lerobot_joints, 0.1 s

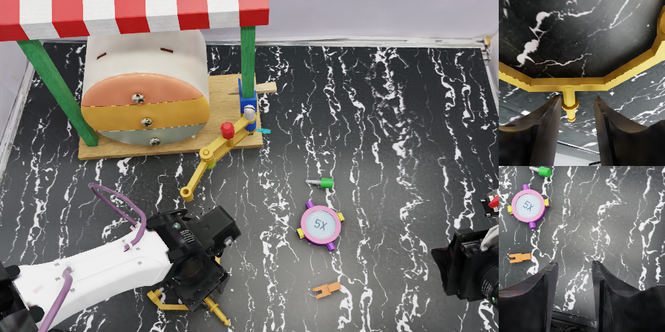R joints -1 31 52 -58 -12 -6, 175 -278 236, 80 17 -57, 21 -98 0, 36. L joints -49 90 51 -50 0 -95, 139 88 29, 2 -1 -100, 72 -69 2, 33. Camera -7 10 853, 44 1 -90, 3 -100 0
{"right_j1.pos": -1.1, "right_j2.pos": 31.2, "right_j3.pos": 52.5, "right_j4.pos": -57.7, "right_j5.pos": -11.6, "right_j6.pos": -6.2, "right_grip.pos": 40, "left_j1.pos": -49.0, "left_j2.pos": 90.4, "left_j3.pos": 51.1, "left_j4.pos": -50.4, "left_j5.pos": -0.4, "left_j6.pos": -95.1, "left_grip.pos": 37}

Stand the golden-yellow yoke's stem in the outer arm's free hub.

{"right_j1.pos": -1.1, "right_j2.pos": 31.2, "right_j3.pos": 52.5, "right_j4.pos": -57.7, "right_j5.pos": -11.6, "right_j6.pos": -6.2, "right_grip.pos": 40, "left_j1.pos": -49.6, "left_j2.pos": 91.5, "left_j3.pos": 49.4, "left_j4.pos": -49.2, "left_j5.pos": -0.5, "left_j6.pos": -95.2, "left_grip.pos": 37}
